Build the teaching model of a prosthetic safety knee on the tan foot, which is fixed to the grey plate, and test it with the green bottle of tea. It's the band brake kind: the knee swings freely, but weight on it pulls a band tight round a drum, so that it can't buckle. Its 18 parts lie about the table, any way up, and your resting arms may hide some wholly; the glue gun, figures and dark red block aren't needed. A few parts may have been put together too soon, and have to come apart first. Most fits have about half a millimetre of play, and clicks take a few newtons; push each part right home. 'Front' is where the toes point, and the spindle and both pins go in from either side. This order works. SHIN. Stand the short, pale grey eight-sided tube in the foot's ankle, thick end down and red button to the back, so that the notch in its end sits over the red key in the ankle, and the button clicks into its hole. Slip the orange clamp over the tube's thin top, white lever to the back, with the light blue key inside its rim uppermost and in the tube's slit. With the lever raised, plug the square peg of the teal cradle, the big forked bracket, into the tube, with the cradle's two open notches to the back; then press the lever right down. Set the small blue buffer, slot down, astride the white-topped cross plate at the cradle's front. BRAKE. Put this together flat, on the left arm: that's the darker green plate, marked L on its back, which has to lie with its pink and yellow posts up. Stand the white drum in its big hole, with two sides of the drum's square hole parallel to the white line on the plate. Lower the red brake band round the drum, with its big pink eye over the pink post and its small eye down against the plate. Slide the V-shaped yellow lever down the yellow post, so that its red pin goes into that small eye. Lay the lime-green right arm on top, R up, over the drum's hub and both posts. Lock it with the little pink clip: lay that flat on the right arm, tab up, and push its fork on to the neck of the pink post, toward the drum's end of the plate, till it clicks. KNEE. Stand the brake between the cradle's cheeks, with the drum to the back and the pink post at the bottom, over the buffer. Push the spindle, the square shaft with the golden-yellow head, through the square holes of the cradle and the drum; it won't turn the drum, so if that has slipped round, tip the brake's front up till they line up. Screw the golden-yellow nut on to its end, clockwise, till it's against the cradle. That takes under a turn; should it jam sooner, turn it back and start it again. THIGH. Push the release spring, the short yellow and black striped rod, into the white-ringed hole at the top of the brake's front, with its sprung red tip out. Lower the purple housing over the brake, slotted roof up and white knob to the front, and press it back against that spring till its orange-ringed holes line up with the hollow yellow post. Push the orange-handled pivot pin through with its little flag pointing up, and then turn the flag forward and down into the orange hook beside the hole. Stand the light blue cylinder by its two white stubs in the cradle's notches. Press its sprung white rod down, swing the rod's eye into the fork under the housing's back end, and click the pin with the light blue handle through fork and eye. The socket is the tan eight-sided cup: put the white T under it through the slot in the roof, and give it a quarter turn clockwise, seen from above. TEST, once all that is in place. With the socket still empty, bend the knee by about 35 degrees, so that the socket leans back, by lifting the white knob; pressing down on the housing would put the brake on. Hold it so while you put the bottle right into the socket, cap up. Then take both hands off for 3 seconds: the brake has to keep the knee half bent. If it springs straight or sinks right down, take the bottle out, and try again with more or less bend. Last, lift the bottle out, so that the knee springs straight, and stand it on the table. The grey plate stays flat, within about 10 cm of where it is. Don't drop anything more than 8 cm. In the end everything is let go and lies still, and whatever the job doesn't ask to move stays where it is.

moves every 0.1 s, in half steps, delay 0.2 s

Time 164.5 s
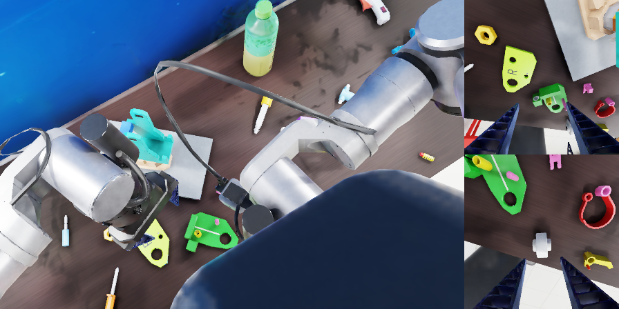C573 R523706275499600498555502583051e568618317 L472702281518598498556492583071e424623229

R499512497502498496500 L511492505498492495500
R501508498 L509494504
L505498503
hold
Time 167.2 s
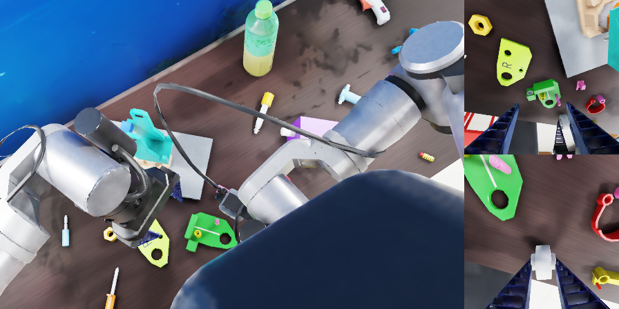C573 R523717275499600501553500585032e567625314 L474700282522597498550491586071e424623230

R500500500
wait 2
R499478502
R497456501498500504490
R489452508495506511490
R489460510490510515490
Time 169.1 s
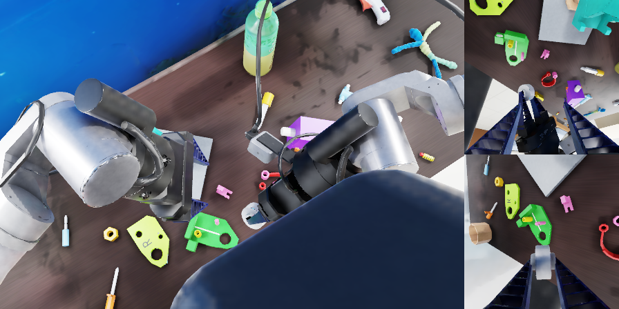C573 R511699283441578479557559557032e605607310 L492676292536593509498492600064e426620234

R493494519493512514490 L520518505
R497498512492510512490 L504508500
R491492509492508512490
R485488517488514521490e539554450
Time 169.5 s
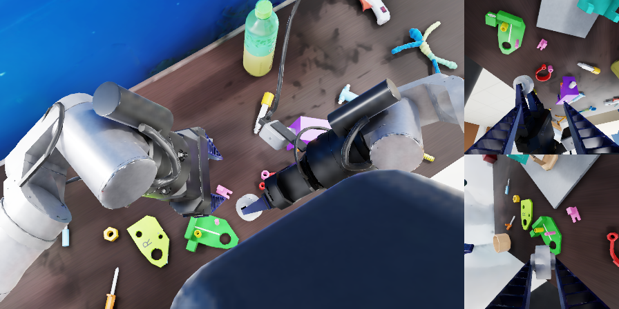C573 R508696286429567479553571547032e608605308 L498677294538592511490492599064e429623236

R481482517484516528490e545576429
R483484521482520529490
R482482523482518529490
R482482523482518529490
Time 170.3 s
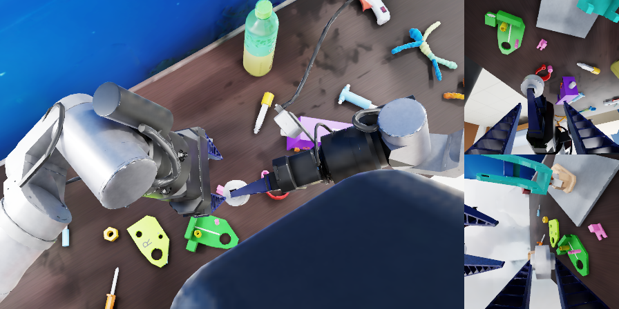C573 R502690291408536483532592523032e618627287 L498677294538592511490492599064e429623236

R494494508493506510490
R495494506496504509490
R494492508495506511490
R492492507492508512490
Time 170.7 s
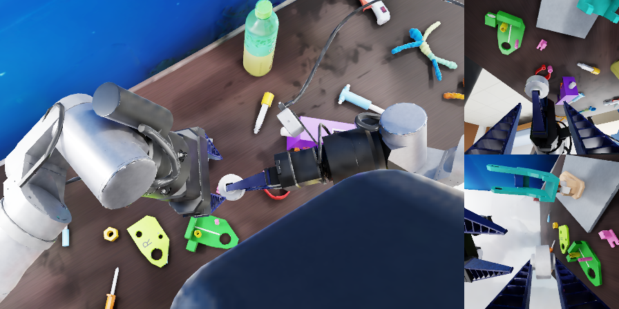C573 R500688293404525487523596516032e617634280 L498677294538592511490492599064e429623236

R492492507492508512490
R492492507494506513490
R497494507496504509490
R498498504
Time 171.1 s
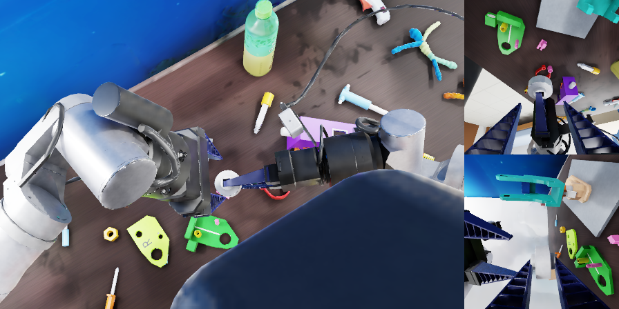C573 R498686294402516491515598510032e615638276 L498677294538592511490492599064e429623236

hold
hold
hold
L504514502
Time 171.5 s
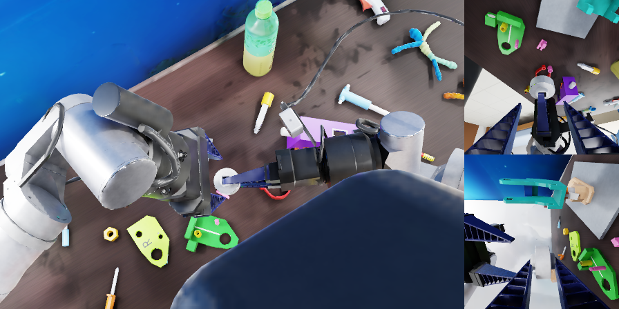C573 R498686295401513492513599509032e614640275 L498677294538592511490492599064e429623236

L508524502501502503500
L511528501
L508514502
L506512501
L508512502
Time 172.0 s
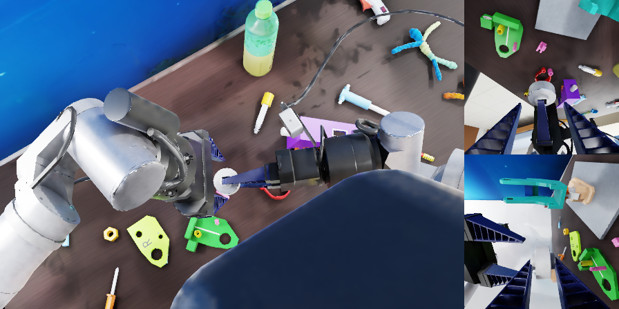C573 R498686295401513492512599509032e614640275 L498681295537592511491491599064e430624236

L509514500
L506512501
L506512501
L506512501
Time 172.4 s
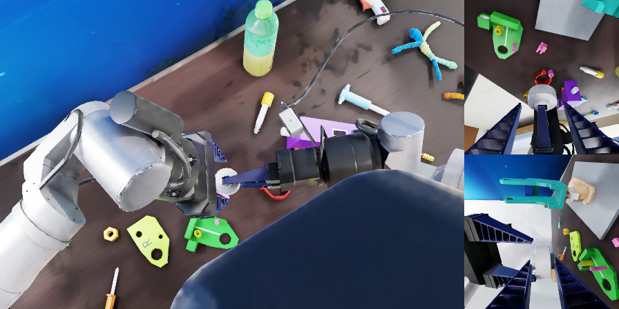C573 R498686295401513492512599509032e614640275 L499684295537592511491491599064e431625236

L506508501
L504504500500500500460
L504502502500500500460
L504500500500500500460
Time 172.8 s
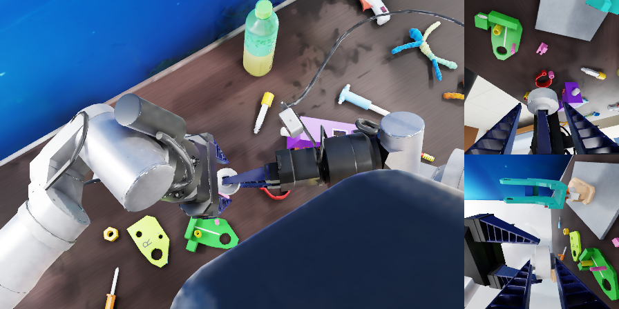C573 R498686295401513492512599509032e614640275 L500686295537592511491492599064e431626236

L504500500500500500460
L503498499500500500460
L502498501500500500460
L502500501
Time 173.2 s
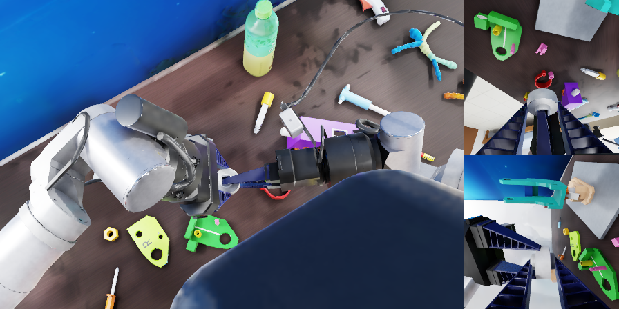C573 R498686295401513492512599509032e614640275 L500686295536592512491491599044e431627236

L503500499
hold
hold
R502500501500500500514
R502502501500500500512
R502502501500500500510
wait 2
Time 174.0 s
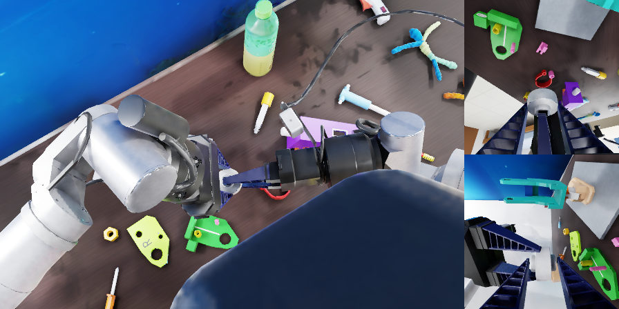C573 R498686295401513492512599509042e615640274 L501686295537592511491491599044e432627236

hold
R520498501 L498522481498510504490
R539494503 L496546463497520507490
R540498504 L495548460495520506490
R533488509504498495500 L489556453491520509490
R532490511507496490500 L491560449493522510490
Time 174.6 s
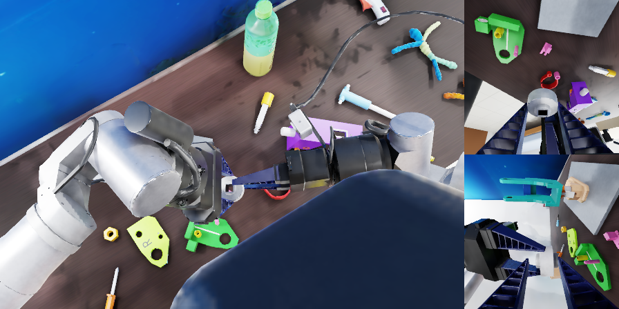C573 R503686295401514492513599508044e617638274 L501690292536593508500491600044e432628236

R527494508504496491500 L496548458496520509490
R520498510510494485486 L497548461495520506490
R518498513514492476486 L496554458495522506490
R513496511511492481492 L495546464495514506490
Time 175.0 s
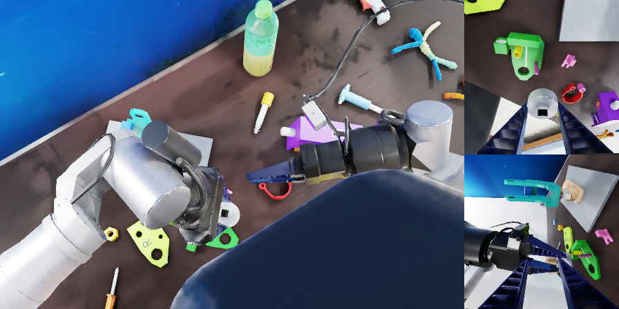C573 R509684297402520490518597513041e621632276 L500700283531595500516495599044e433630234

R509504504514490480500 L499548475497510505490e516526490
R511518505518490471500 L499558479498512504490e521532488
R508522506520488467500 L500540482496506503490
R505528503520486467500 L500514496
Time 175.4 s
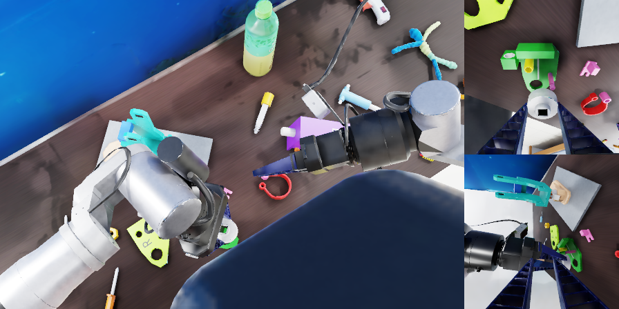C573 R511685300408537488533591523031e623621284 L499711277526596495527498596044e435634233

R505530503520486467500
R505530503520486467500e467448560
R505530503519486469500e460454556
R505528504519486469500
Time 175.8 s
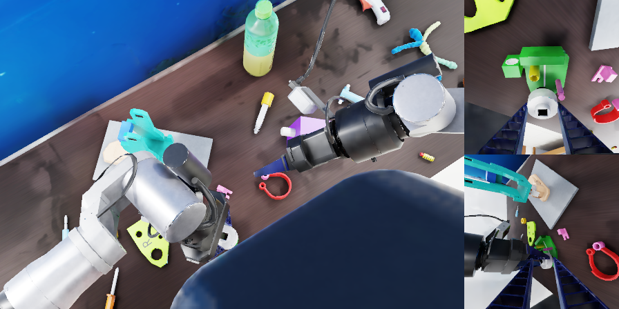C573 R513691301421559487551577539031e619609297 L499714275525596493528499596044e436636232

R507526503518488471500
R505522503517488475500
R503518499511490481500
R498508499507494490500
